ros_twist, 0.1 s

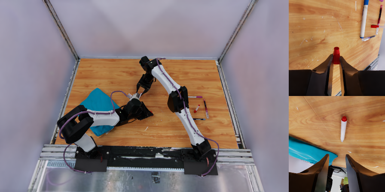R 384 44 69, -7 35 -93, -40 -87 -29, 30. L 230 -27 61, 52 -61 -60, 3 -68 73, 11. Camera -178 -12 970, 51 3 -86, 3 -100 -1

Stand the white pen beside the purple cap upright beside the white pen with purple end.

right_twist: {linear: {x: 0.000, y: 0.000, z: 0.000}, angular: {x: 0.00, y: 0.00, z: 0.00}}
right_gripper: {position: 0.031}
left_twist: {linear: {x: 0.002, y: -0.004, z: 0.001}, angular: {x: -0.01, y: 0.00, z: -0.03}}
left_gripper: {position: 0.000}
